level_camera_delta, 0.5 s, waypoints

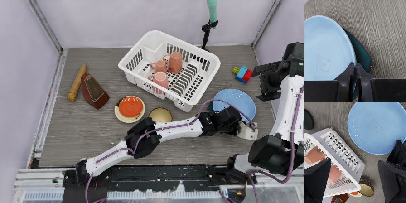R 393 693 462, 15 89 43, 17 41 -90, 79. L 351 889 382, 80 57 19, -16 51 -84, 5. Camera 944, -2 87 50, 100 2 0

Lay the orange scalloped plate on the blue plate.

R500500500500500500499 L476431479497513500495
